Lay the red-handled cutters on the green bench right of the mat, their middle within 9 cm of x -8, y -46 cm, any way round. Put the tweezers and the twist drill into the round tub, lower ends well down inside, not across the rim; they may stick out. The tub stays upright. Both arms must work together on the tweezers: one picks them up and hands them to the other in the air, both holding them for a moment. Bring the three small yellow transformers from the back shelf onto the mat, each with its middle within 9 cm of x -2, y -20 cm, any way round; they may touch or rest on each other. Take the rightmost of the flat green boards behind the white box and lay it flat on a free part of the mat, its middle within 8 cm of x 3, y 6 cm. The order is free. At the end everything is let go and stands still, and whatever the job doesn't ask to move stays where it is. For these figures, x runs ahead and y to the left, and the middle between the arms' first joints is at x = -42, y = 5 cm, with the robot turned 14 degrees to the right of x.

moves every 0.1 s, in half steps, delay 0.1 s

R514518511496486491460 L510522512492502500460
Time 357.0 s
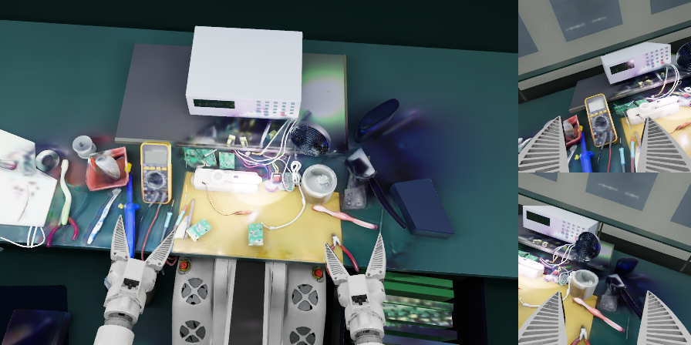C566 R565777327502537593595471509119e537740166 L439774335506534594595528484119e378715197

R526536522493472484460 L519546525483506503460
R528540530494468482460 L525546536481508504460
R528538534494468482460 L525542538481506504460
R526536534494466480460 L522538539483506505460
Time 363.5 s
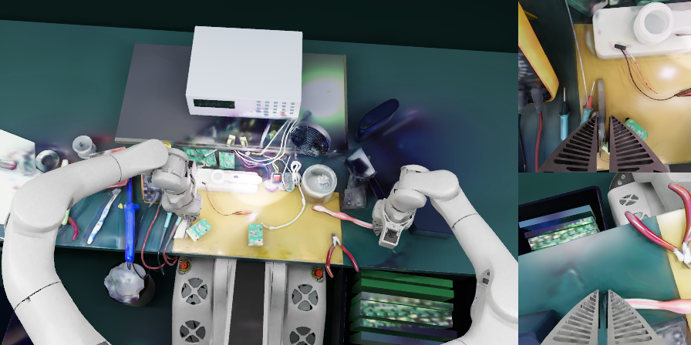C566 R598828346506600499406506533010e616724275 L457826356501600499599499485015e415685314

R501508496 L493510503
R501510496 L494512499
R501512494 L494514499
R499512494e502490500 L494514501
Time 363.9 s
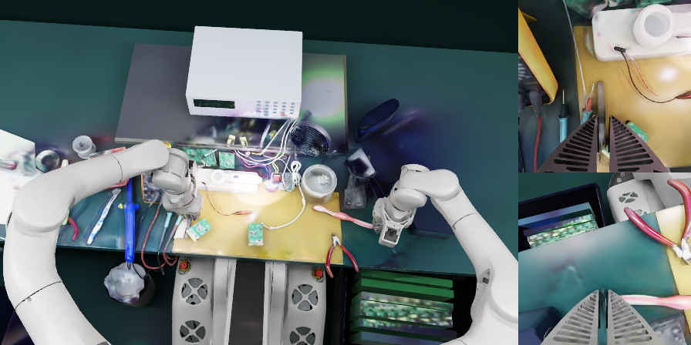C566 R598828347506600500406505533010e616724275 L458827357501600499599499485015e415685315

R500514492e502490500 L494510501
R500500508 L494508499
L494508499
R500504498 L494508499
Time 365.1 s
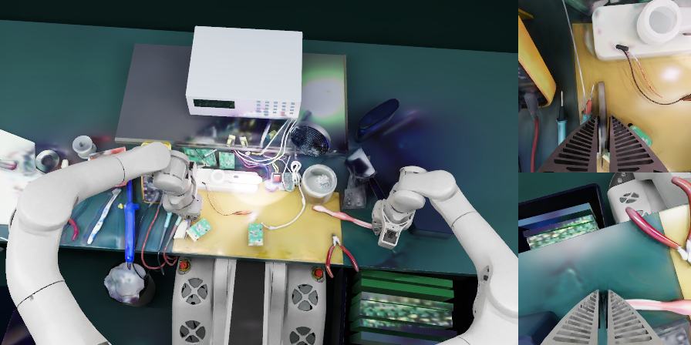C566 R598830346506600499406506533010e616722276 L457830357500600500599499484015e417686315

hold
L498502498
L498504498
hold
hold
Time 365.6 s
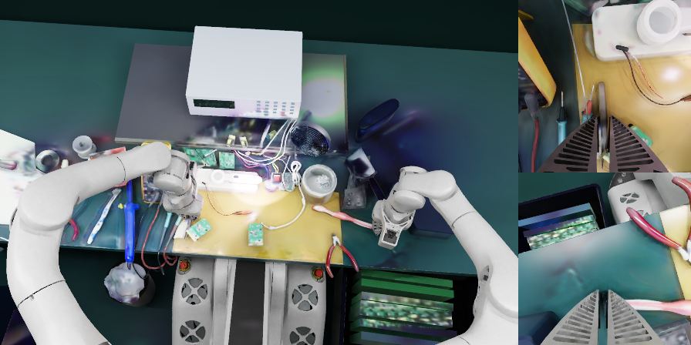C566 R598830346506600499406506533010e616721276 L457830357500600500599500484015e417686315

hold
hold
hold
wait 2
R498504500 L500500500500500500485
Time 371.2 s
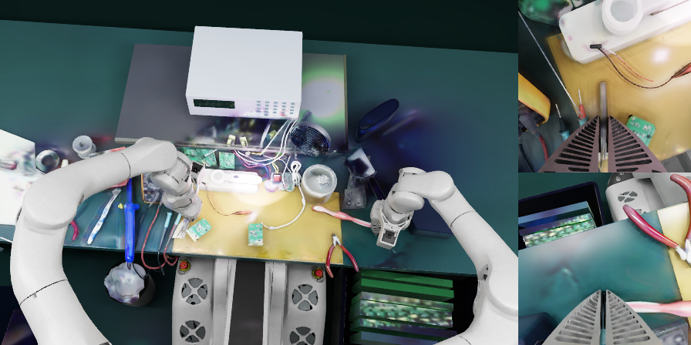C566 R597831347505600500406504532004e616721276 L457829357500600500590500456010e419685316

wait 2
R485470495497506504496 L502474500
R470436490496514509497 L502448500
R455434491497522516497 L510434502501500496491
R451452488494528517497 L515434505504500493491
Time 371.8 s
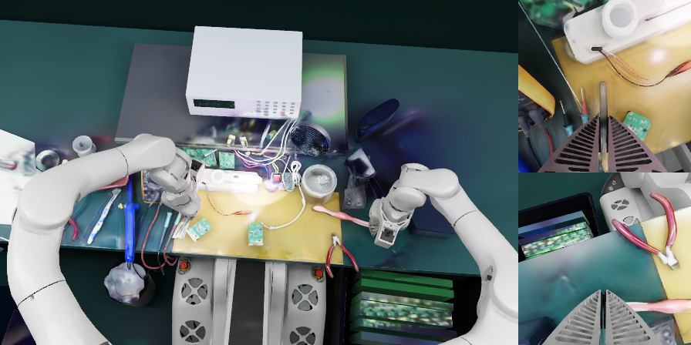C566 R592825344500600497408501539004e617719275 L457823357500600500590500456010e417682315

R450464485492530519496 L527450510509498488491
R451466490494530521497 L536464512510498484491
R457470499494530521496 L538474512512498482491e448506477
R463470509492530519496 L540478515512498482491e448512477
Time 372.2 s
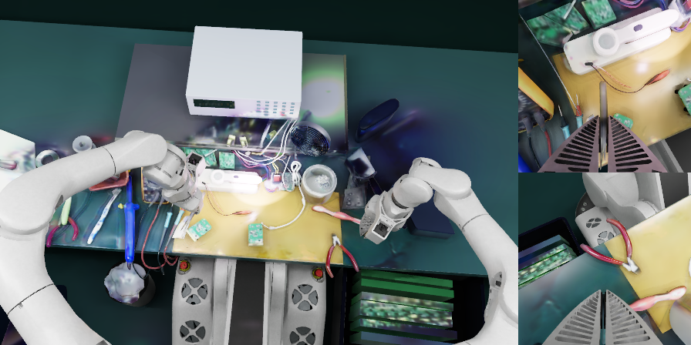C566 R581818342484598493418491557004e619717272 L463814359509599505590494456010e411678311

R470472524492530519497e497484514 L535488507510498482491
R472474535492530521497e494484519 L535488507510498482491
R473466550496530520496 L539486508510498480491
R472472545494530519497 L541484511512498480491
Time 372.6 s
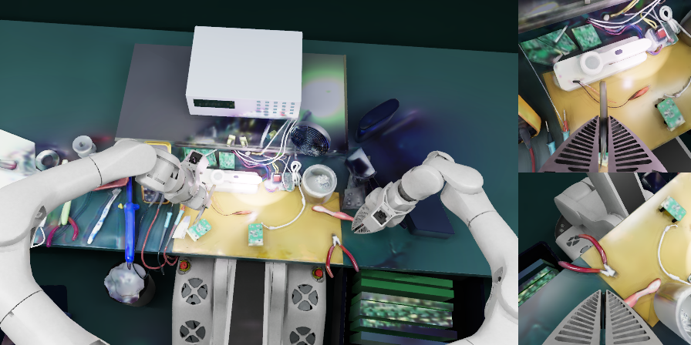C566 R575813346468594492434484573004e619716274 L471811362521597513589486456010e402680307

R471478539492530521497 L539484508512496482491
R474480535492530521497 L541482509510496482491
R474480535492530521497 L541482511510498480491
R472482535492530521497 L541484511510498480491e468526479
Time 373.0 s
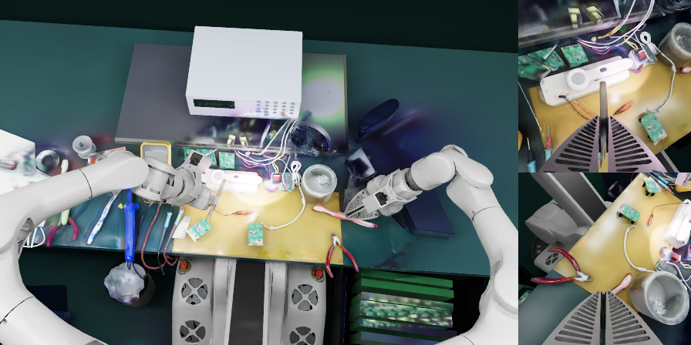C566 R569807354453588496454480586004e617716277 L479807364533592521587479456010e396683303

R473482533490530520497e496496509 L539484508510498480491
R472480535490530520496e497494505 L538490504510498482491
R474470546494530519496 L540486506510498482491
R473474543494530519496 L541482511510498482491
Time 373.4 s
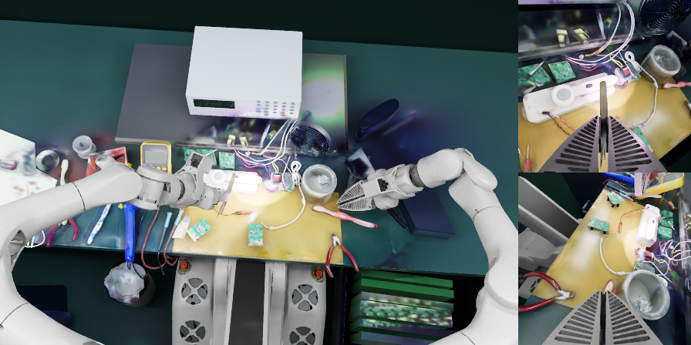C566 R563803361440580501476481595004e616717278 L487804367545585529584471454010e391687299

R474478537492530521497 L541482511510498482491
R472480535492530521496 L541482509512498480492
R474480535492530521496 L541484509512498480491e482532486
R473480533492530521496 L539484508510498480492
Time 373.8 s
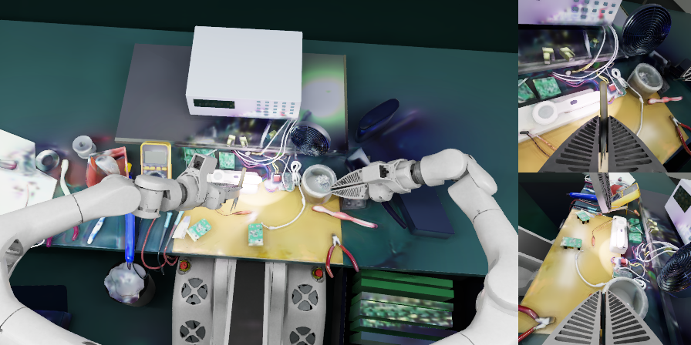C566 R558798369430571511500484599004e617718277 L495800370555575536580465452010e388691297

R473480533490530520496 L538490504508498481492
R473480533489530522496 L540486506510498482492
R472480535491530523497 L541482509510498482492
R473482533492530521496 L541482509510498480492
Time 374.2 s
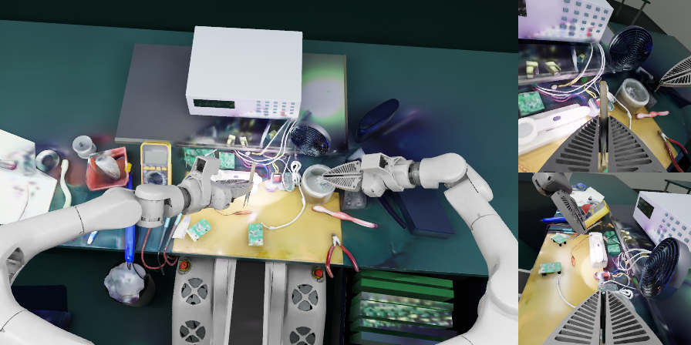C566 R552794376424561523523492597004e617719274 L502797372563565542576458450010e387696296

R476516528492526517496 L541482509512500480492
R481546521493520515496 L540486506510500482492
R488544508494510509497 L526492501504498489492
R494540501 L518494502504498493492
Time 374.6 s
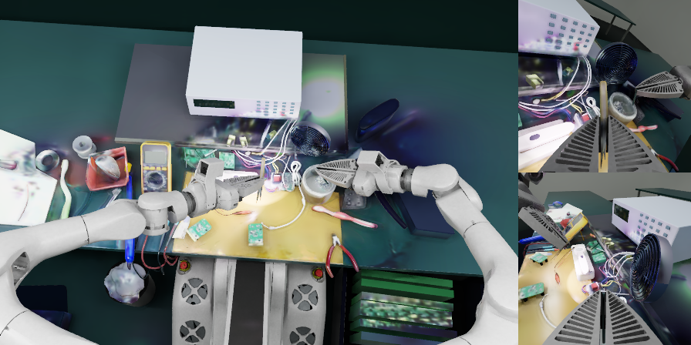C566 R548797382422553533539500592004e617722273 L509793374571553547571453447010e387701296

R496536501 L516492503504500493492
R496538499 L516492501503500495492
R496532497 L511494504503500496492
R496526497 L509494504503500496492e500516498
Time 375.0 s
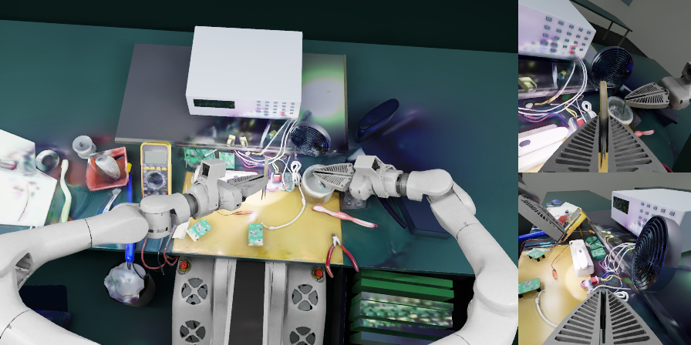C566 R548804382422553533539500592004e615726275 L512792374572550548569451446010e388703296

R498520500 L510496502e498516498
R498516500 L503508495500498498492
R498514500 L502506498
R496512497 L504498501501500496492
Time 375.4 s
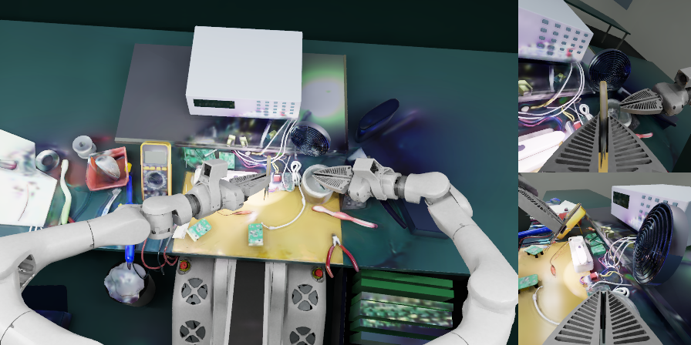C566 R548807382422553533539500592004e614728275 L513792375573547549568451446010e388705296

R496510497 L506496501
R496510499 L504496503
R498510500 L504496503
R498506500e499512496 L504496503
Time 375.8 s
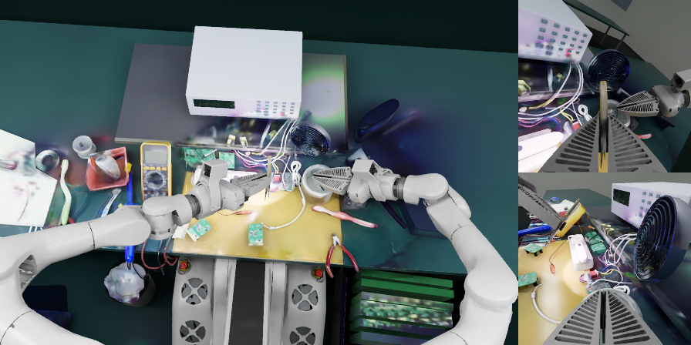C566 R548809382422553533539500592004e614729276 L514792375574547549567450446010e388706296

L502496502
R500508492
R502506492
R501502496
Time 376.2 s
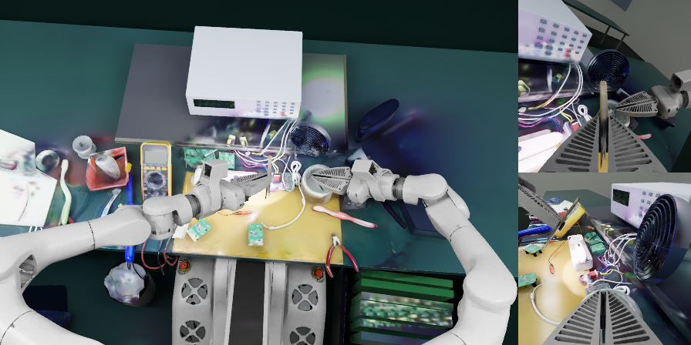C566 R547810382422553533540501592004e613730276 L514792375574546549567450445010e388706296

hold
hold
R500500500500500500528
R500500500500500500528
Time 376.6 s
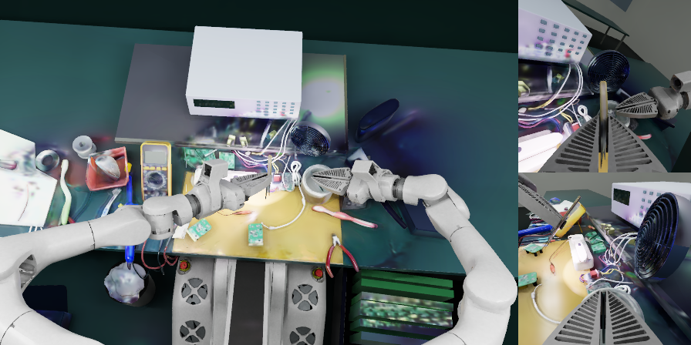C566 R547810382422553533540501592007e613730275 L514791375574546549567450445010e388706296

R500500500500500500521
hold
hold
hold
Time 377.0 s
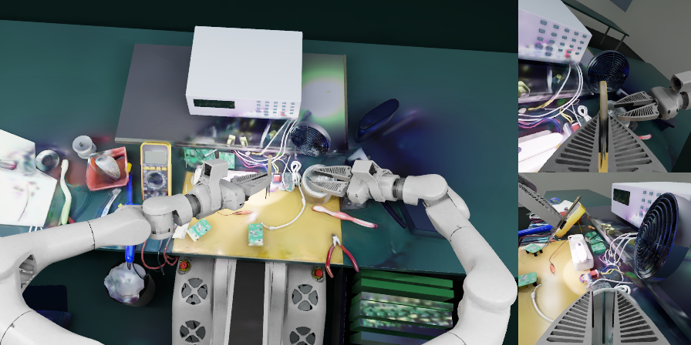C566 R547810382422553533540501592030e614729275 L514791375574546549567450445010e388706296

hold
R508458491498506502500
R518416483495510505500
R498412489490520510500
R470436496483528513500
R449454489479530514500
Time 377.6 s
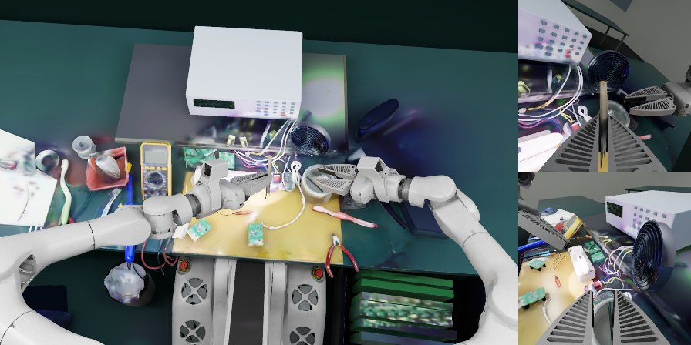C566 R547798379423551537548509587030e619723268 L514791375574546549567450446010e388706296

R450456487479530514500
R448458485478528516500
R449458489480528516500
R447456491481528514500
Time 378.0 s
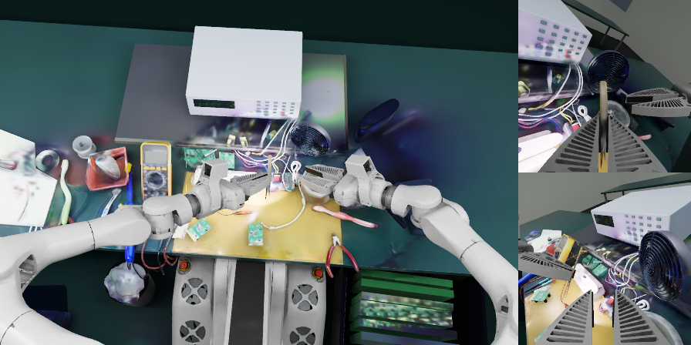C566 R536790377426550546563528572030e623719261 L514791375574546549567450446010e388706296

R447454489481528514500
R440460494481528514500
R439468499481526514500
R457478499488514510500
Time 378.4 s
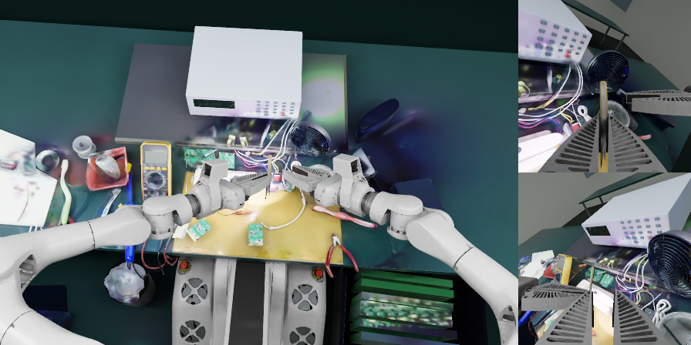C566 R526783376431550553573544553030e624717259 L514791375574546549567450446010e388706296

R465496511497506504500
R471508522
R468512518498502502500
R476514515e489520522
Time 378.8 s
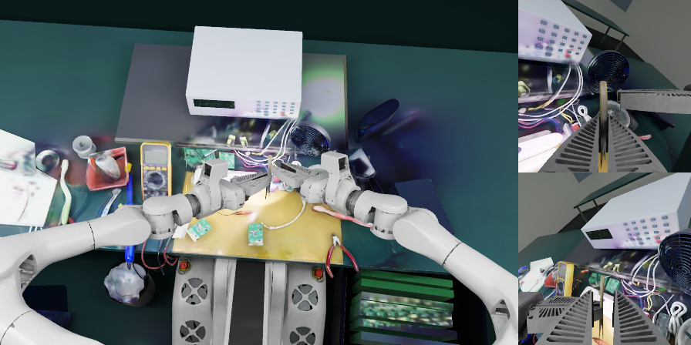C566 R519782378433550555574547548030e623718263 L514791375574546549567450446010e388706296

R481512512e490520516
R485528501
R489518504
R490508508
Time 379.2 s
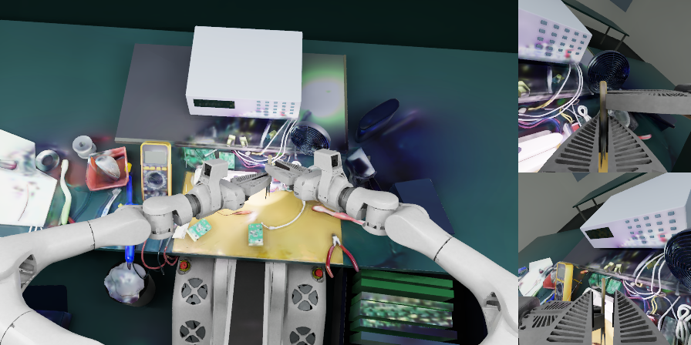C566 R515784380433550554574548547030e621720266 L514791375574546549567450446010e388706296

R490506508500502502500
R491506506
R492506507
R494506507
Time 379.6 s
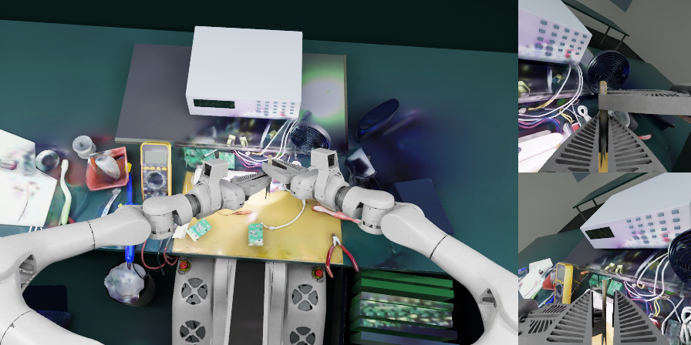C566 R513785381432549555574548547030e620721268 L514791375574546549567450446010e388706296

R497504504
hold
hold
hold
R502502502498502502470
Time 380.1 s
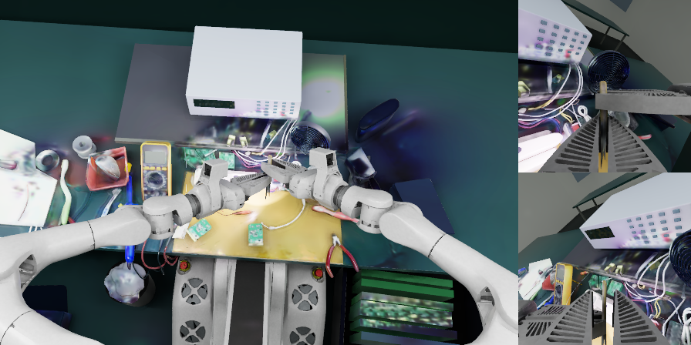C566 R513786382433549555574548547030e620722269 L514791375574546549567450446010e388706296

R502504502498502502470
R502504500500500500488
R500502500500500500495
R500502500500500500495
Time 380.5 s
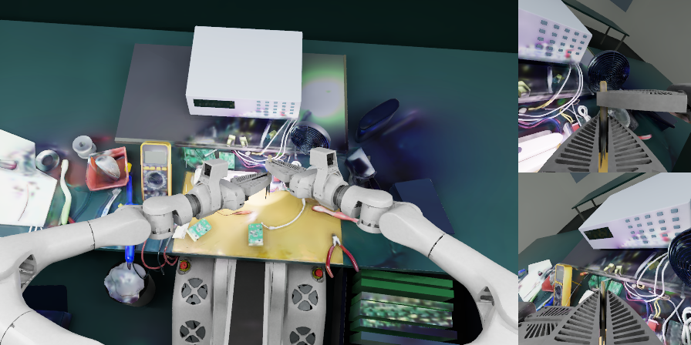C566 R513786382433549555574549546006e620722269 L514791375574546549568450446010e388706296

R500502498500500500495
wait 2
L502500500500500498540
L502500500500500498540
L500502498500500500540
L500504498500500500518
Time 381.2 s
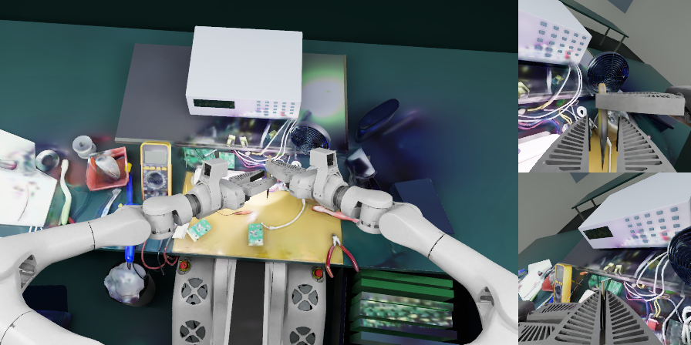C566 R513786382433549555574549546004e620722269 L514791375574545549567450446047e388706296

L500504498500500500509
hold
hold
hold
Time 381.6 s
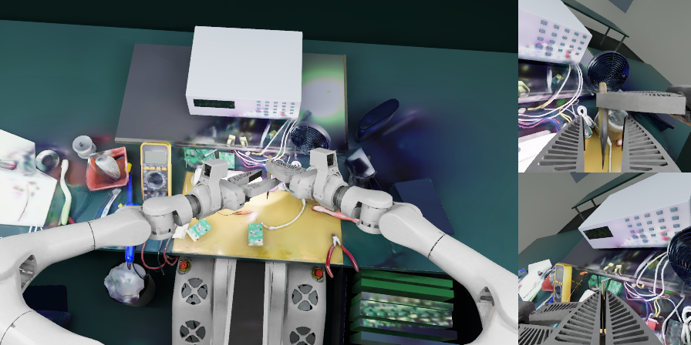C566 R513786382433549555574549546004e620722268 L514791375574546549567450446060e387706296

hold
L474490488499496504500
L448480477499494506500
L441478477499494506500
L449500508495488513500
L459518530491480523500
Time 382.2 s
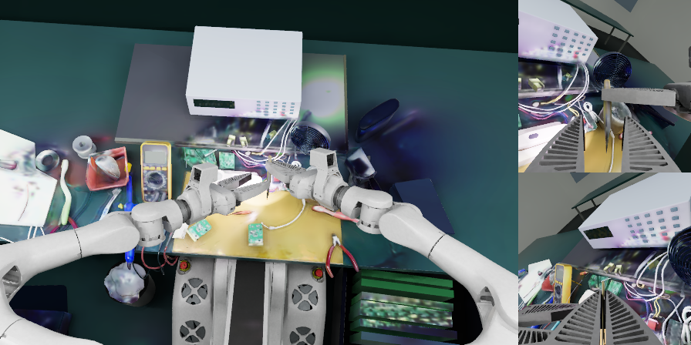C566 R513786382433549555574549546004e620722268 L506789372570549552572452449060e383703291

R525498507508494493497 L470522537488478526500
R550496513517488487497 L479524532489480524500
R569494521522486484497 L478526534489482524500
R570494519522486484497 L476528538488480526500
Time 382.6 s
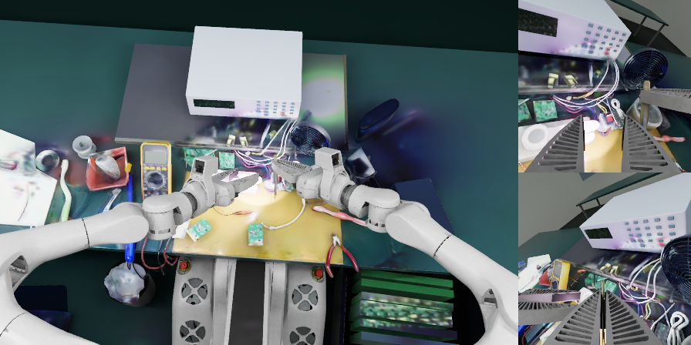C566 R519786383432549555573541555004e621721267 L498795379551565557586462465060e387700296

R570496519522486484497 L475524540488480526500e547500547
R569494521522486484497 L478524536489480524500e551502548
R569494521522486484497 L475538530486480526500
R569492521524486485497 L477536532486480526500
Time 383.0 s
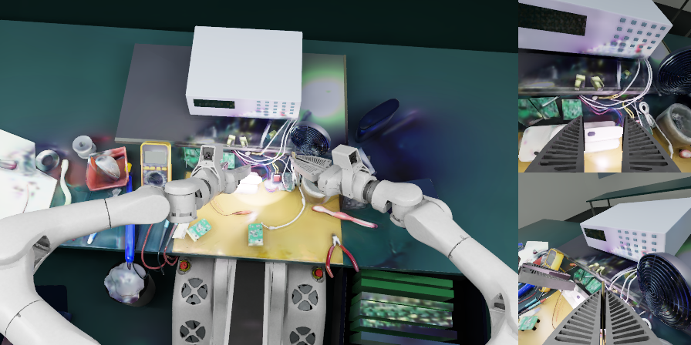C566 R532786386432549554570523568004e622720264 L492801387529577557596477482060e396699305

R568498518524486485497 L480526539488480526500
R568506516521486486497 L478526538488480526500
R549538510514490491497 L485536540492486521500
R527560508508496493497 L493544542495490515500e583488534
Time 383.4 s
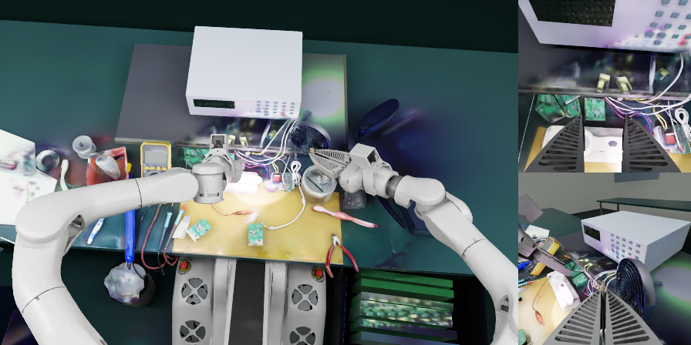C566 R545786389431547555564504577004e622720262 L486808395506584553600494498060e411699314

R508564500 L493546531494492511500e576486526
R502550498e489532506 L504520538
R500542498e491528504 L506520530
R498548489 L503528517
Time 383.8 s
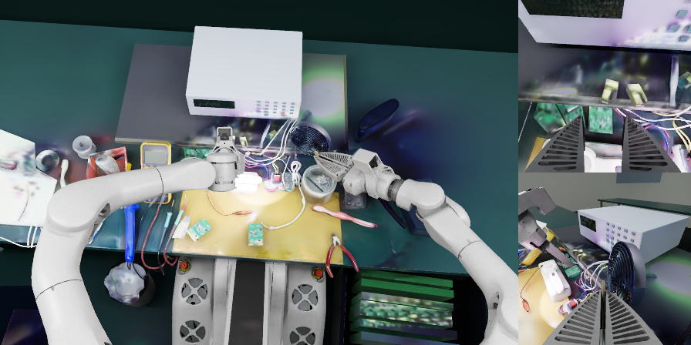C566 R547793391432547556563499578004e621724263 L484815401499586551600500502060e423698318

R497532493 L502526511e529494506
R496520499 L502520511e529486506
R498520498 L507502516
R498516498 L505500513
